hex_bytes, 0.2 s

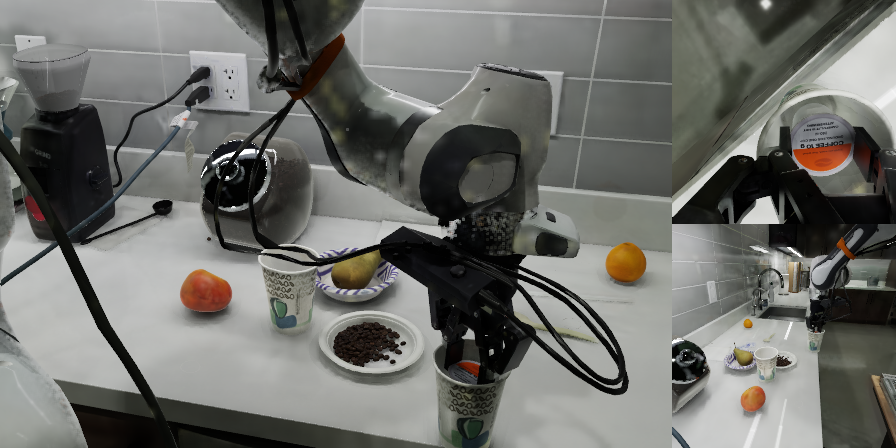R 154 495 627, -3 100 -3, -57 1 82, 48. Camera 596, 0 44 90, 100 0 0

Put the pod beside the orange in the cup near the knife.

7F28048058027F1802EBD
